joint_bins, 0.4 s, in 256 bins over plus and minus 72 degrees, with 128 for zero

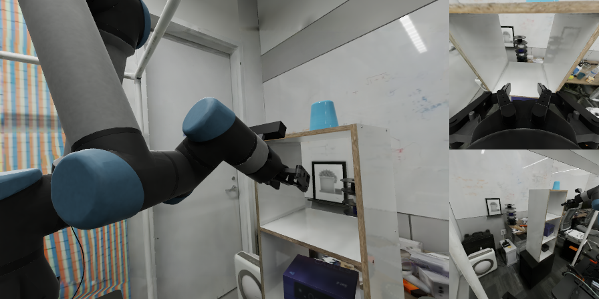R joints -233 -74 141 -196 -41 -43, 527 -171 167, 85 12 -51, 14 -99 0, 63. Camera 142 -458 254, 57 82 3, 82 -57 -7

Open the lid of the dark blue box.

130 166 124 97 130 124 132
